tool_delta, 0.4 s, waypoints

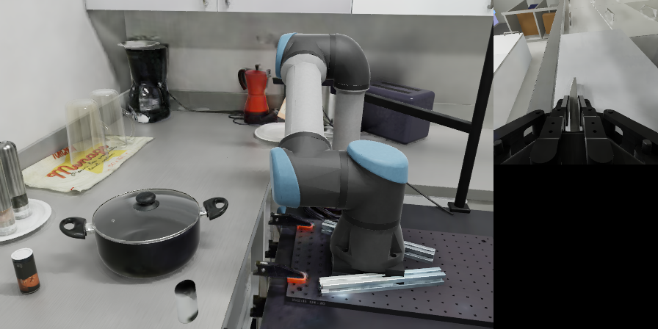R 391 695 1268, 96 0 29, -3 100 9, 11. Camera 622, 0 40 92, 100 0 0

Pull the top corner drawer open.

R531494481494511490489
